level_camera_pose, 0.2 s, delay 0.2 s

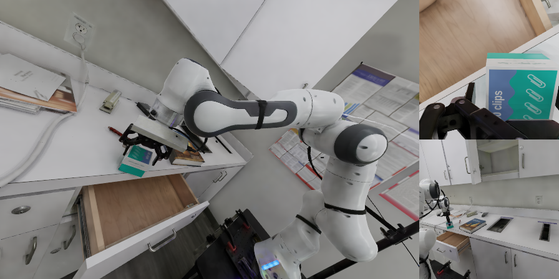R -53 318 383, 3 100 0, -97 3 -26, 88. Camera 356, 22 29 93, 80 -60 0
R487579346503600500403503474088

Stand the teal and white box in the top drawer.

R486581346501600500403501474088
